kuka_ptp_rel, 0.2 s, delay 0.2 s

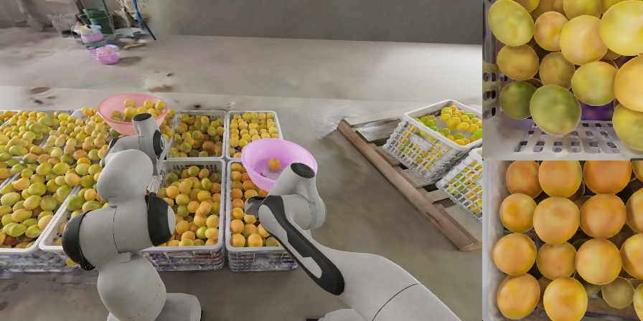R joints 5 -34 29 -141 31 115 58, 308 -21 391, -1 25 -97, 9 -96 -25, 66. L joints 5 8 12 -107 -3 117 149, 580 474 352, 4 0 -100, -100 -8 -4, 78. Camera -69 64 1083, 69 3 -72, 6 -100 1

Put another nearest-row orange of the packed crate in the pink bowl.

R: PTP_REL {A1 0.45, A2 -0.52, A3 0.14, A4 -1.03, A5 1.13, A6 0.66, A7 -0.24}
R: GRIP(66.7)
L: GRIP(77.5)
